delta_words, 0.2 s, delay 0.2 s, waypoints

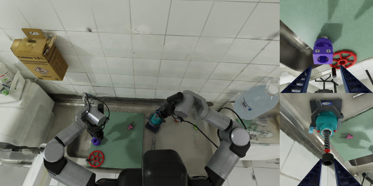R 105 910 364, -29 94 19, -53 1 -85, 26. L -317 1054 227, -15 96 -22, 82 0 -58, 59. Camera 1170, -1 88 48, 100 1 0

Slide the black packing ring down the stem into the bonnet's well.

R right 0 close 26 L left 7 down 6 away 1 tipaway 1 cw 2 open 1
